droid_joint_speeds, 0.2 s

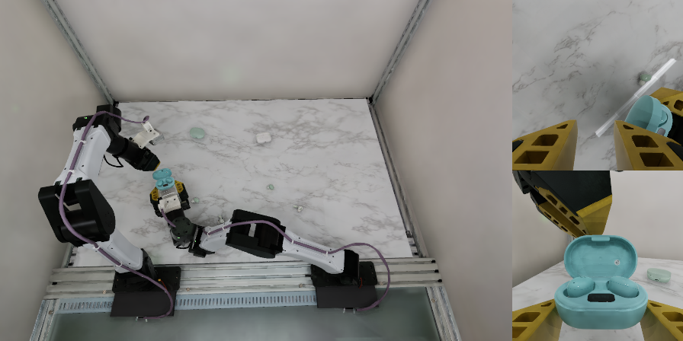R joints 78 154 98 70 56 -11, 273 257 110, 93 35 13, 35 -94 -2, 58. L joints 11 97 84 -71 24 49, 333 292 158, 15 -40 -90, -66 -72 21, 26. Camera -147 -17 938, 50 -2 -87, -3 -100 1

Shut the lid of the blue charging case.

[0.00, 0.00, 0.00, 0.00, 0.00, 0.00, 0.82, -0.01, -0.01, -0.01, 0.02, 0.00, 0.00, 0.72]
